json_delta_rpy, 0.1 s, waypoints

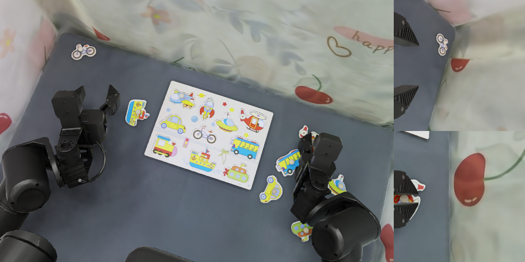R 474 -226 24, 71 -1 -71, -1 -100 1, 13. L 404 331 117, 73 28 -62, 35 -94 -1, 63. Camera 173 -3 1015, 23 7 -97, 31 -95 0

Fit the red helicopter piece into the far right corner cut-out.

{"right": {"position": {"x": -0.4, "y": 0.5, "z": 0.1}, "rotation": {"roll": 0.4, "pitch": -0.2, "yaw": 0.3}, "grip": 0.00}, "left": {"position": {"x": -0.2, "y": 0.0, "z": -0.7}, "rotation": {"roll": -0.1, "pitch": 0.0, "yaw": 0.0}}}
